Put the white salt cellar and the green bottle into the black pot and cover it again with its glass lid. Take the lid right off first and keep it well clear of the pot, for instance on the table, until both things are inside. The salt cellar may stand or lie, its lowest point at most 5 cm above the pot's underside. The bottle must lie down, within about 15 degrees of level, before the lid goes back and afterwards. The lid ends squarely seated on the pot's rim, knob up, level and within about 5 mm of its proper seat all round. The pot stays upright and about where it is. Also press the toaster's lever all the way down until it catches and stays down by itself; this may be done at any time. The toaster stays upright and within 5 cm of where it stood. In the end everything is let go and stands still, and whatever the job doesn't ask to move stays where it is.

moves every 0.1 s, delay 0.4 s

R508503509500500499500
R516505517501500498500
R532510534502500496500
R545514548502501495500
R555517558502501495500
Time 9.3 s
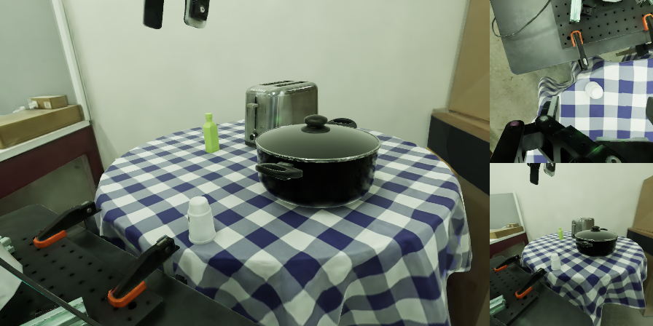C521 R479493332477597489433493574088e397398276

R560519564502502495500
R563520566502502495500
R564520567502503495500
R564520567502503495500
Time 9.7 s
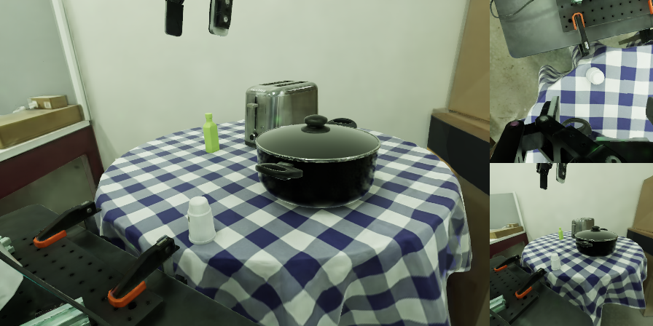C521 R486496339483598492432494573088e402395280

R564520567502503495500
R564520567502503494500
R565520567502503494500
R562519565502502494500
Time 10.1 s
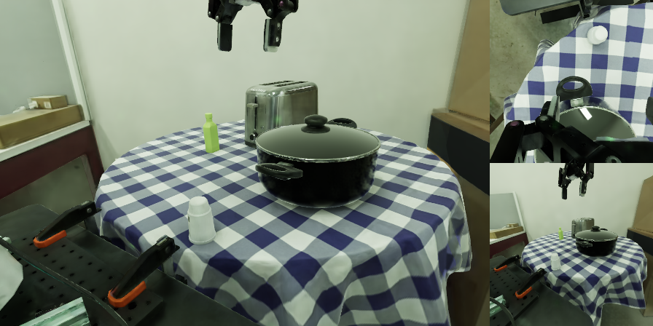C521 R499500354488599494432496573088e416391292

R560519563503502494500
R550515552502502495500
R540512541502502496500
R527506527502502498500
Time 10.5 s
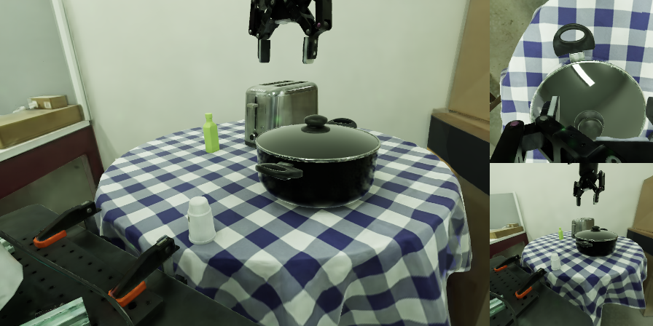C521 R517506373495600497432498573088e431392310

R517502518502503499500
R511499512502502499500
R508497509502502499500
R506497508502502499500
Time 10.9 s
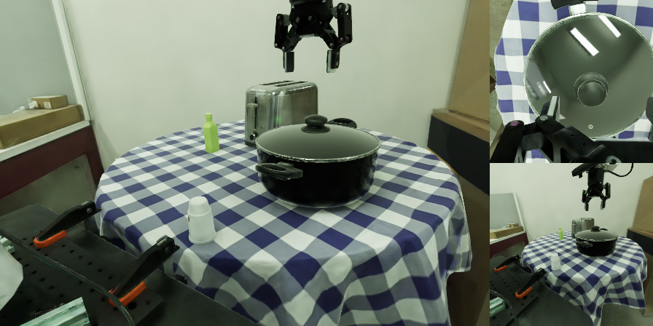C521 R528511385499600498432501573088e441395322

R506498508
R505499507
R504500505
R502501503
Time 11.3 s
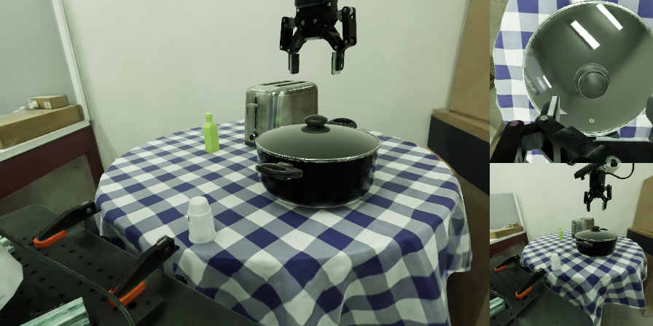C521 R532512387499600498432501573088e443397325

R501501502
hold
hold
hold
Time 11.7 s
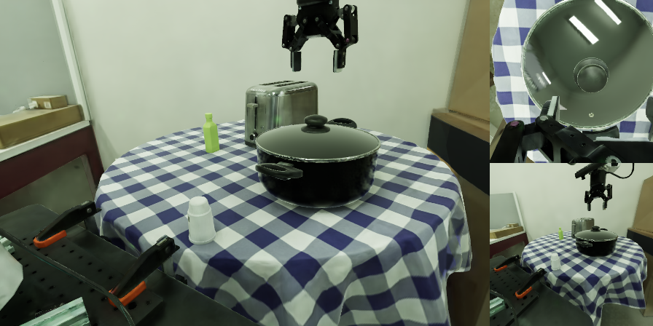C521 R533511389500600500433500574088e443397325

hold
R500515499
R500530499
R500548498
R499560497
R499560496
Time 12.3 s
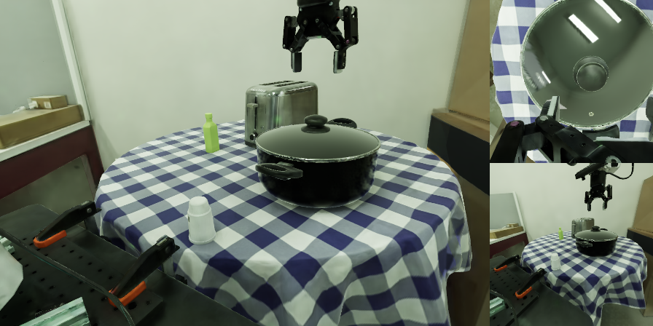C521 R533512390500600500433500575088e444398326

R499555496
R499535496
R499518496
R499505496501497501500
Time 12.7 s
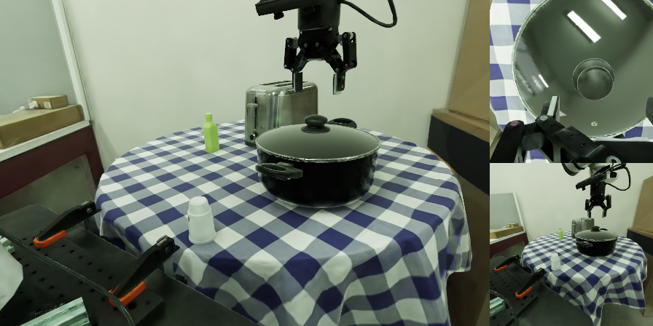C521 R534523390500600500434501576088e447400330

R499498496501497501500
R499497496501497500460
R499497497501497500460
R497497498501498500460
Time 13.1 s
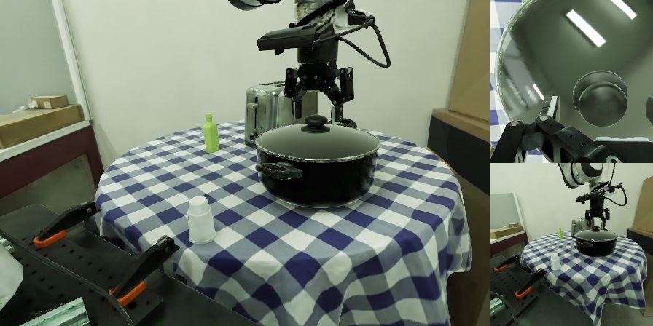C521 R534535390500600499435501576088e452404335

R496497498501499500460
R496498498500500500460
R496499498500500500460
R497500497500500500460
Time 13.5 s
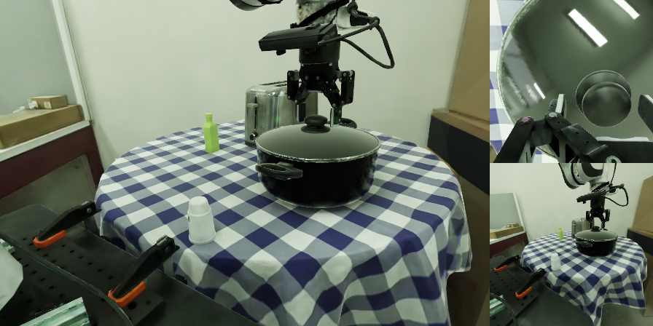C521 R534535390500600499434501575071e452404335

R498500497500500500460
R498500498500500500460
hold
hold
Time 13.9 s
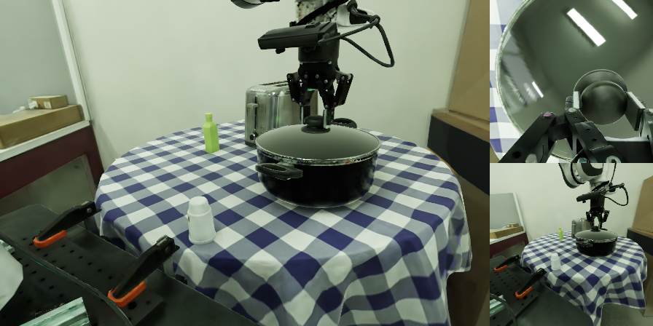C521 R534535390500600500433500574048e452404334

hold
hold
hold
hold
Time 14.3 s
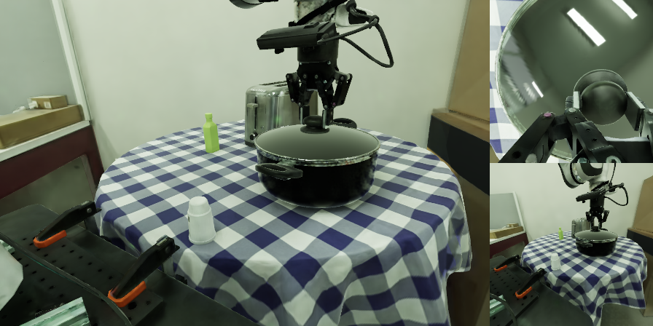C521 R533535389500600500433500574048e451403333

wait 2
R495483500
R490466502
R466460508
R444458514
R426468519
R416479521
R414488519
R417493518498502498490
R422494519499503497490
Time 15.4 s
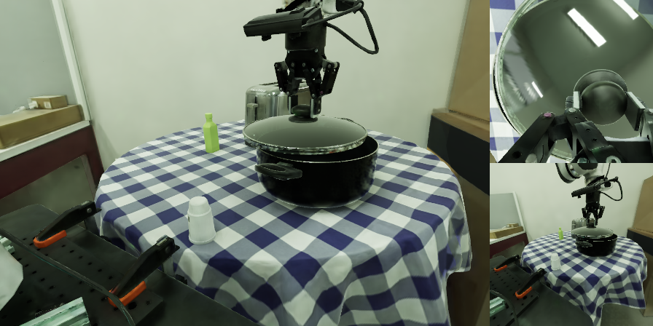C521 R525528392499600502432498574048e446400330

R425494521500503496490
R426494523501503496490
R427495524501502496490
R432507524502502496490
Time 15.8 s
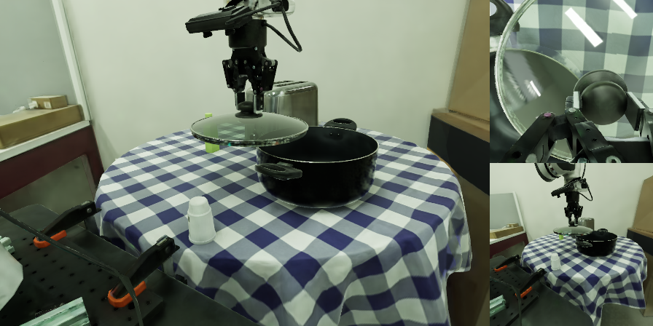C521 R497527397497600499432498573048e435395324

R437518523502502496490
R458534519502503496490
R477545515501503497490
R495555514501503497490
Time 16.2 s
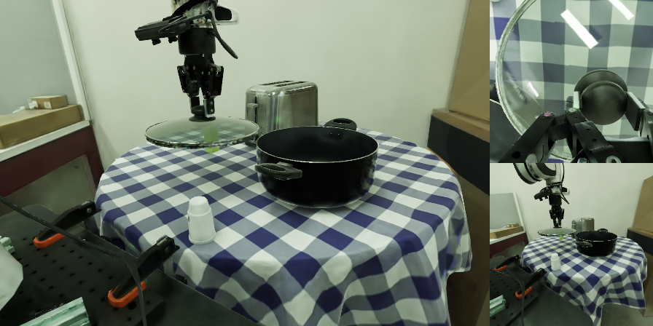C521 R472529403497600498432499573048e429393321

R505561514500502498490
R508555516500502498490
R509547516
R511533518501502498490
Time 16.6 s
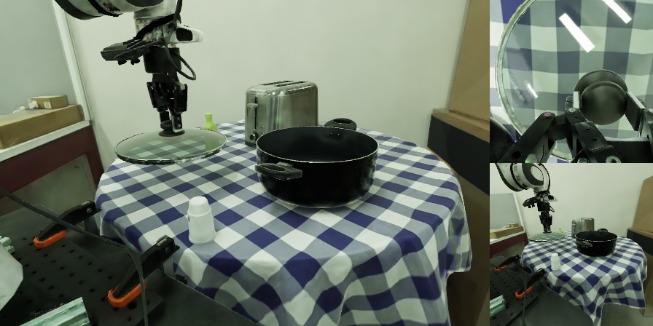C521 R456539404498600499432499573048e427394325

R511521520501502497490
R511513521501502497490
R510509521501502497490
R509506520502502498490
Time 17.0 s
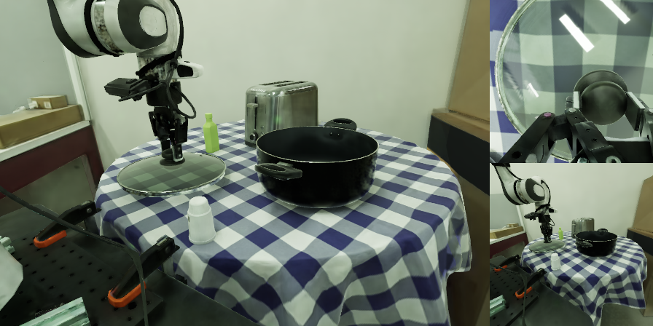C521 R455554403498600498432500573048e432399337

R508505518501502498490
R508504517
R508504516
R508504516501502498531
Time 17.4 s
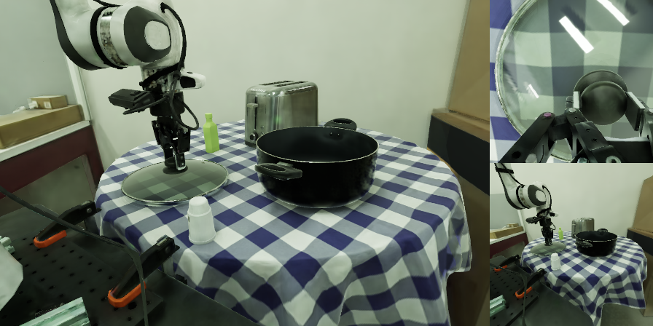C521 R456559404498600499432500574048e434401341

R508504516501502498531
R507503514501501498531
R504504509500501499523
R501505503499500499515
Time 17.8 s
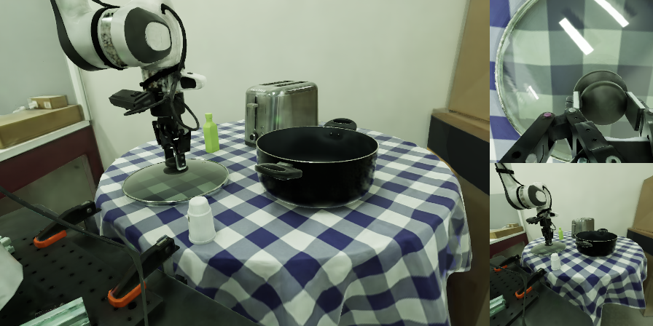C521 R456559404498600499432499574048e434402342

R499505499499500500506
R498503497
R499500497
R499499498
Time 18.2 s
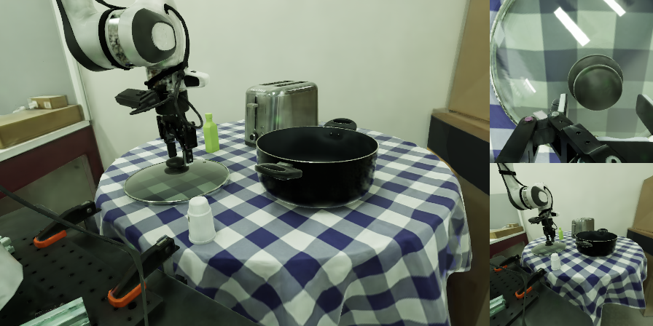C521 R458559409500600501433499575075e435403344

R500498499
R500498499
R500498499
R500498499
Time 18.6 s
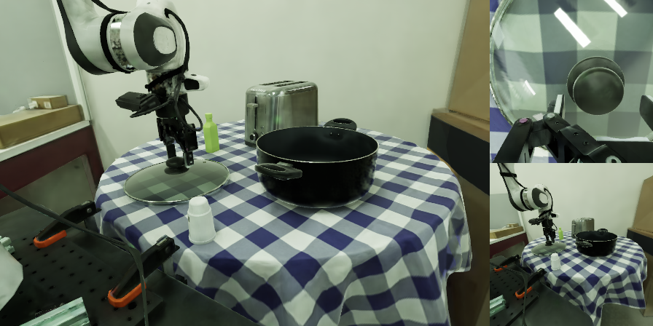C521 R458560408500600500433500575078e435404345

R500498499
R500498499
R500498499
R500498499
R500498499
R500498498
R499498498
R499499498
R499499498
R499500498
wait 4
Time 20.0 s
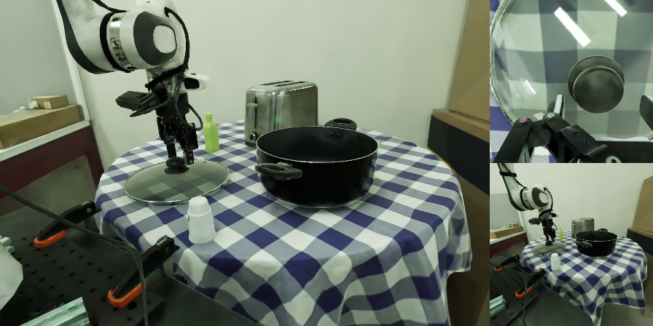C521 R458560408500600500434500575078e435403345

hold
R500482505502499498500
R500465510504499496500
R501456526511497489500
R501455539516496483500
R500466544519497480500
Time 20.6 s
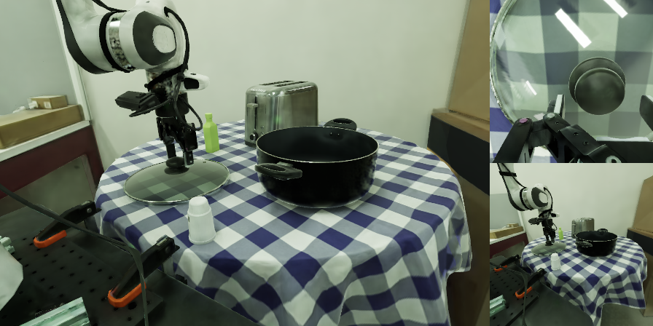C521 R458560408500600500434500575078e435403344

R495481534515499485500
R496493531513499487500
R500497527511499489500
R505504530511500488510
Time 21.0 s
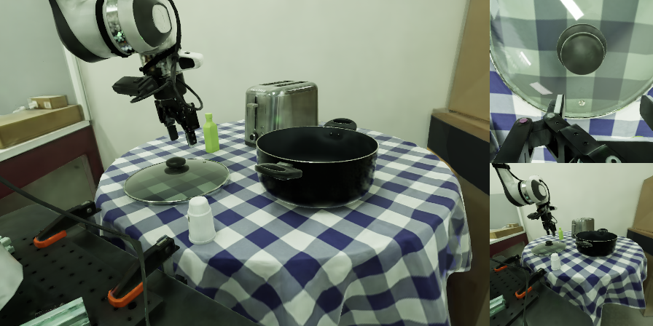C521 R460548417511599512430499572078e430399339

R508501535511499487510
R511499549515498481508
R513495562519496476500
R514492573523495470500e337631557
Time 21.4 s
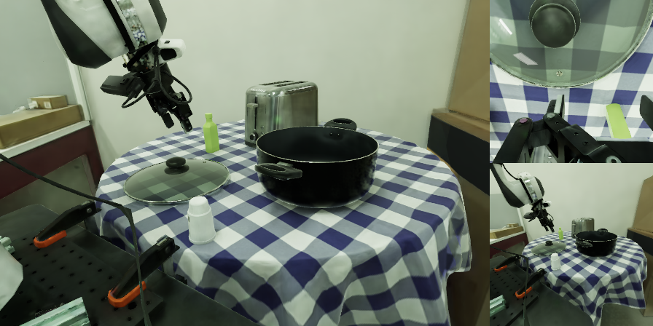C521 R457543424522594527428497570079e422400341

R514490574523494469500e355635543
R515493567519493468500e380632529
R517499545511492473500
R516500529505493480500
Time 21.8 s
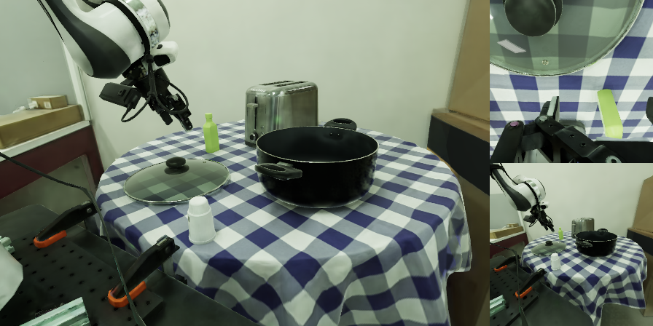C521 R456543431529588538429492570088e401409351

R513495522504495488500
R508491519503497493500
R503490518503498496500
R500491517503498497500
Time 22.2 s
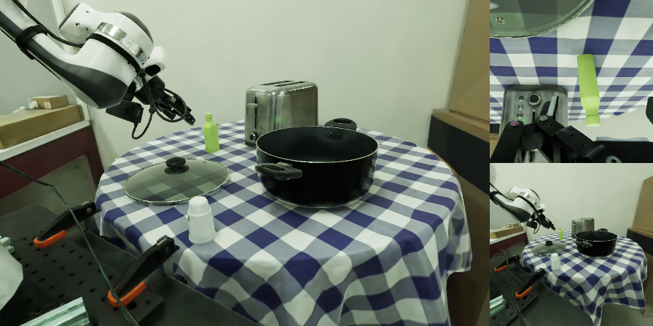C521 R457542444544573552427496568088e372433359

R498494514502499498500
R498498509
R499501503
hold
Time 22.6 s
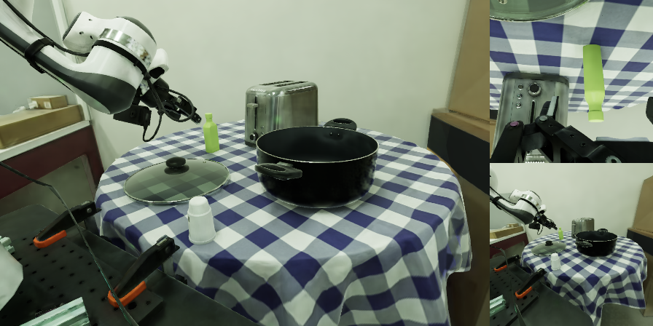C521 R460541446548569555425500566088e368441360

R501501498
R501500498
hold
hold
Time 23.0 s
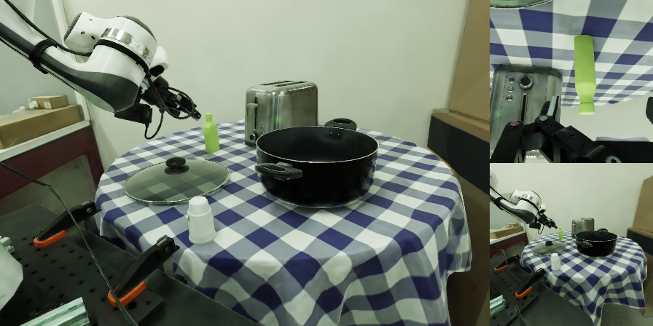C521 R460540450548567556424499565088e367443361

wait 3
R510510505496499503500
R521520512493498506500
R529533522492498507500
R534540531494499508500
R530538535496499506500e565499536
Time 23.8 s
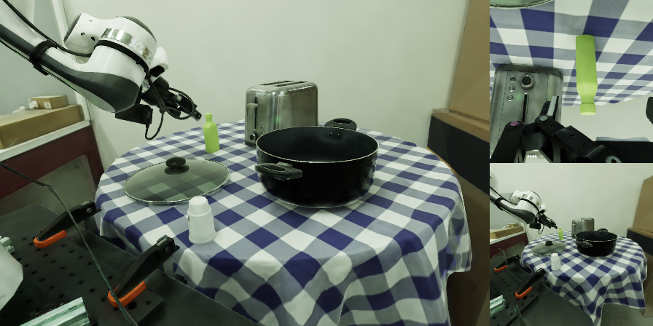C521 R460540450548567556424500565088e368444362

R523536534498499504500e553506529
R511524526499498502500
R502512519
R499504512500498499460
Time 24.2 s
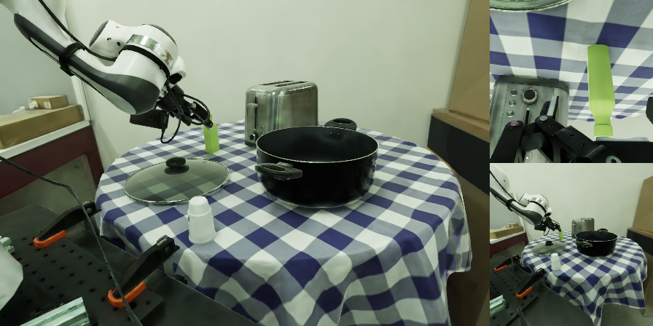C521 R467548452545572552424501565088e376444368

R498502507499499499460
R499503504499499499460
R500503503499499499460
R500502502500499499460
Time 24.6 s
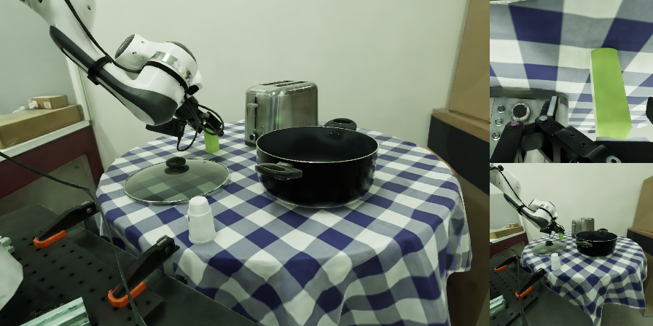C521 R473556459542575551424499565087e389446375

R501500502500499500460
R501499501500500500460
R501499500500500500461
R500499500500500500471
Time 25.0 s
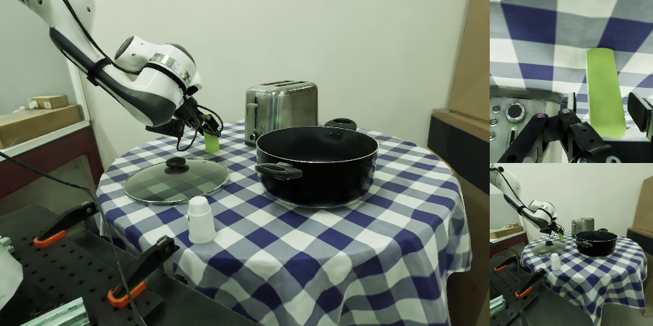C521 R472557460543575551423500564053e389446375

R499499500500500500473
R499499500500500500473
R499499499500500500473
hold
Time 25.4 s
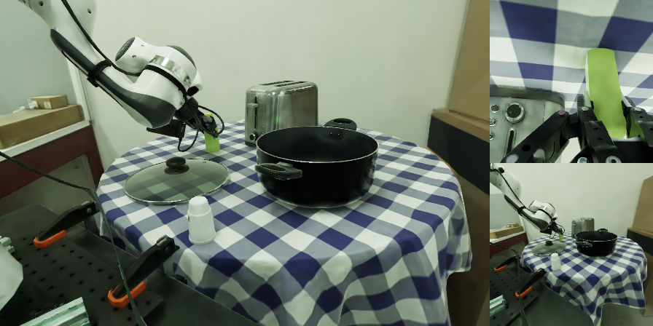C521 R473557461543574551423500564027e389446376

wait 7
R499481495
R497461491499499500490
R504442477492496502490e535416467
R511429463486492503490e571383445
R516446454482491507490
R519447459485489507490e620392425
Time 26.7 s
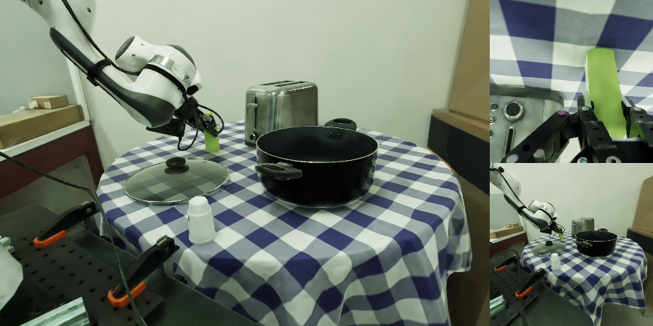C521 R472555461543574552423500563027e391443375

R516453470489489509490
R519445479492488506490
R516457482493491503490
R516476471488491503490
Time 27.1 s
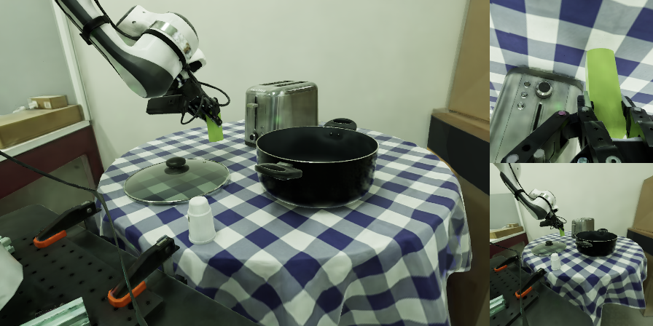C521 R477547450541582540420511559027e403424366

R512492467486491504490
R518499460482489505490
R517502464485491505490
R528498456481489506490
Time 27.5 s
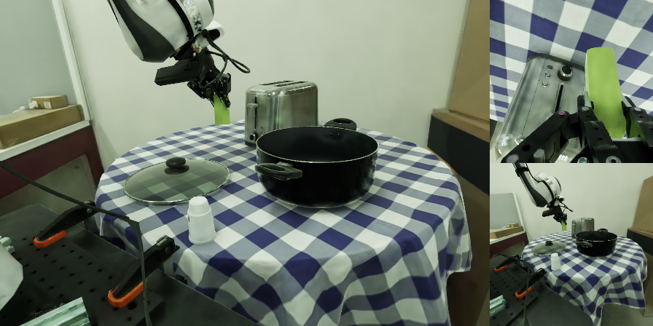C521 R484532446533587537414511550027e432404347

R535494449477487506490
R542490443473485507490
R548486443471483507490
R551485445471483507490
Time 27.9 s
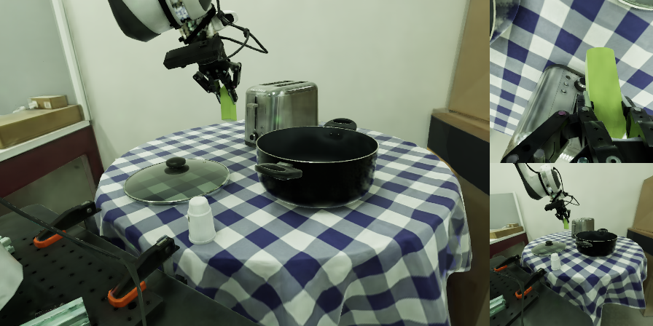C521 R489529436526593525409516538027e438400337

R551487448471483508490
R552489450471484508490
R554490451471484507490
R559497451471484506490
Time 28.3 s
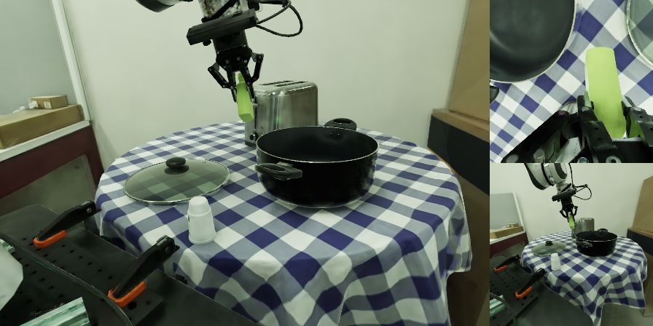C521 R500525418519598501403518516027e439398331

R563504450470484505490
R560527456473486504490
R555547462475488503490
R543566477483493501490
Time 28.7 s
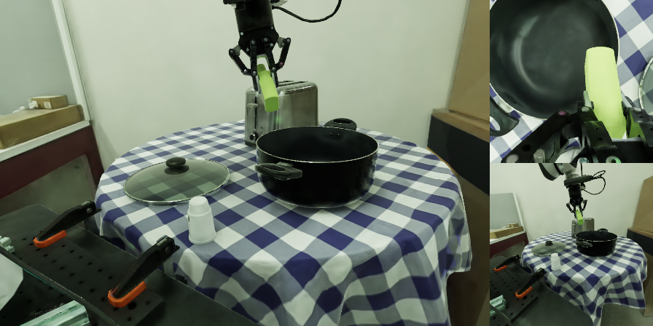C521 R512517400513596475401512492027e442398330

R532576489489496499490
R524579498494499498490
R521579504498500496490
R520576506499501495490
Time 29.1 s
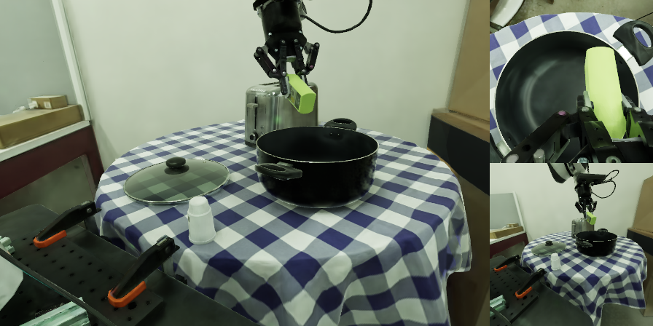C521 R523519387514589456403502475027e448402334

R520573506500502494490
R520565506500503493490
R519557506501503493490
R519545506501503492490
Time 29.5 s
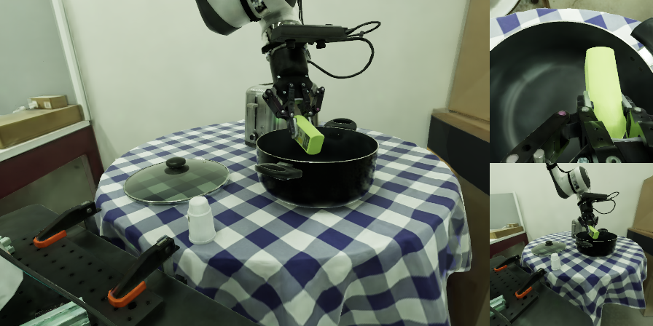C521 R526540382512584448405494469027e457412342

R519535506501503492490
R518528505501503492490
R517525505501503493490
R517522504501503493490
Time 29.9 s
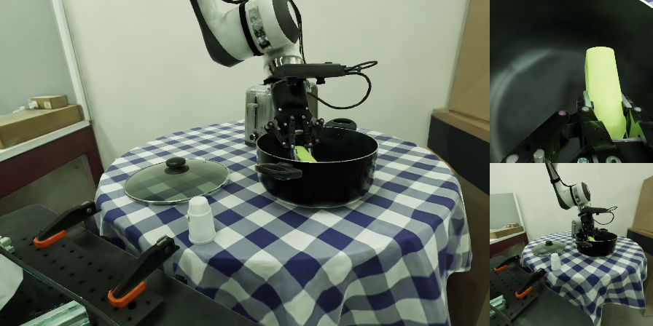C521 R526555383511584447405493469027e462419347

R516520503501503493490
R516519503501503493524
R516518502501503493524
R516517502501503493524
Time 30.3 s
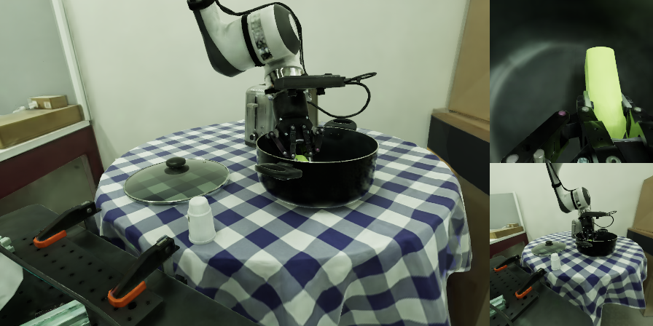C521 R527559383512584447405494469027e464422349

R515517502501503493516
R512516502500503494508
R508512502500502495500
R505506502500501497500
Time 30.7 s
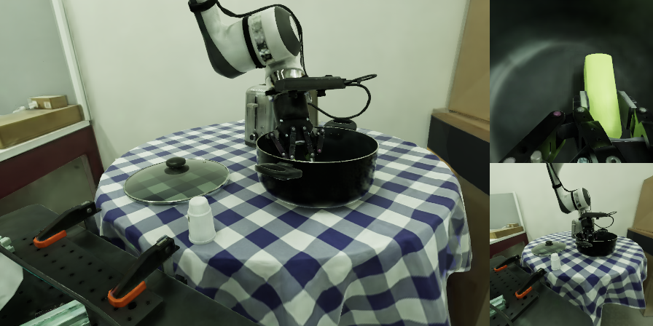C521 R528560383512584447405494469039e464423350

R502501502
R501497500
R500496499
R499496498
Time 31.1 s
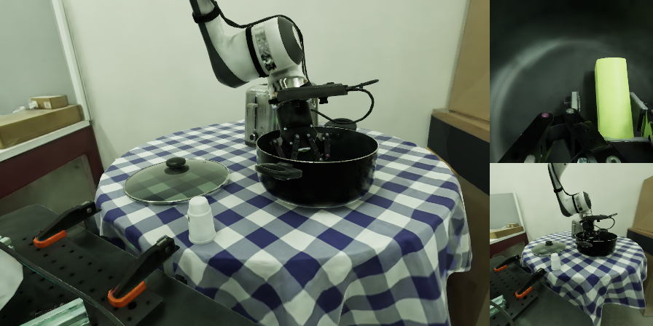C521 R531564384515584447404499471051e465426352

R498497498
R498497498
R498497498
R498497498
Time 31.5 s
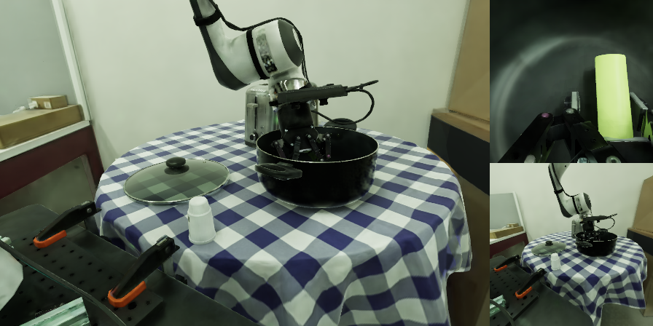C521 R532565384516584448404500471051e465427352

R498497498
R497497498
R497498498
R497499497
R497499497
R498500498
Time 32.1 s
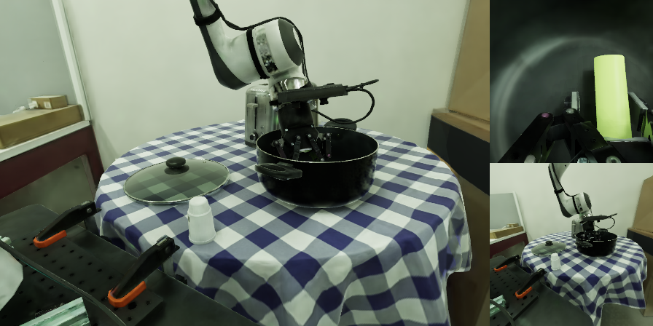C521 R532565384516584448404501471051e465427352

hold
hold
hold
hold
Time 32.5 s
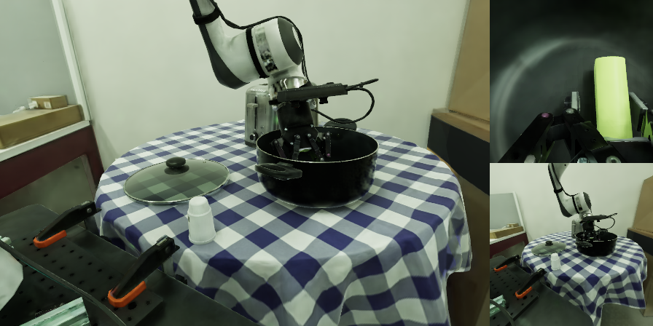C521 R531564384516584448404501471051e465426352

R500483500
R500465501
R499441500
R497423499
R485417492503507501537
R473419486506514501537
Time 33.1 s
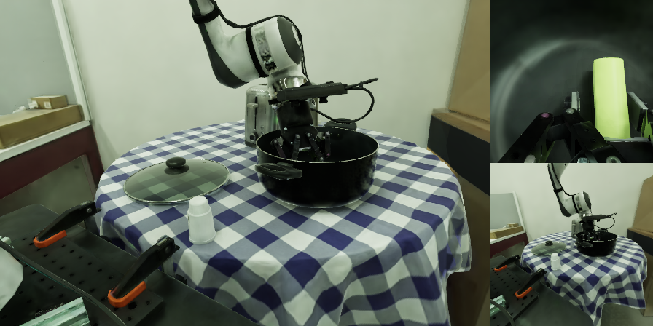C521 R531563384516584448404501471051e464425351

R459441476510522500535
R450461470512527499525
R444484466514532497517
R443499465515534496508
